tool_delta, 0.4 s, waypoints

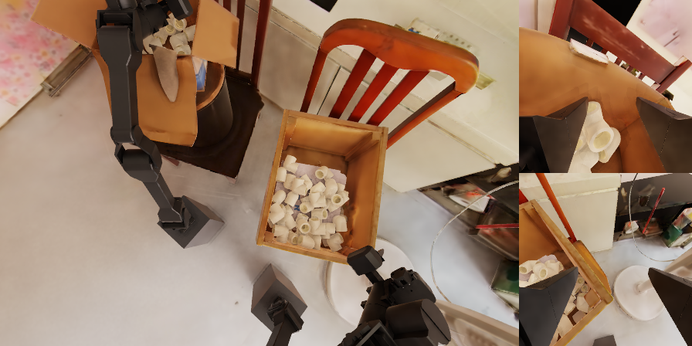R 305 573 -82, 60 65 47, 61 1 -79, 85. L -225 514 585, 33 40 86, 87 -48 -11, 58. Camera 911, 0 97 24, 100 0 0

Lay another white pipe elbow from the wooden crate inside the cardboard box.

R500500500500500500500 L500599448485509535499
